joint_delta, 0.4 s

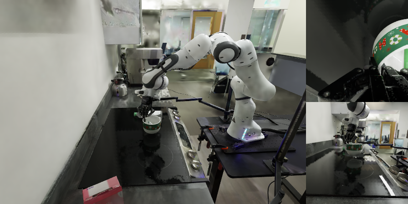R joints 17 32 -32 -109 53 131 -112, 641 -67 94, 17 33 -93, -89 46 0, 7. Camera 621 831 649, -4 -91 -42, -100 5 0

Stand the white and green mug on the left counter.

R605455524461484562612493
